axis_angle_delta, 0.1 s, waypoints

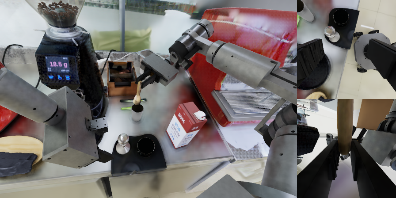R 569 -246 235, -41 91 -3, -90 -41 -16, 17. L 402 -51 206, -5 -43 -90, -99 11 0, 72. Base. Head -30 48. Camera 210 -26 574, 57 -42 -71, -48 -87 14

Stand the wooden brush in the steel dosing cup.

right position: 0.2 -0.5 0.0; rotation: 0.14 0.91 -0.38 10.7; gripper: 0.0
left position: 0.0 0.0 0.0; rotation: -0.50 0.80 0.33 0.7; gripper: 7.2
base: 0.0 0.0 0.0
head: 0.9 0.1
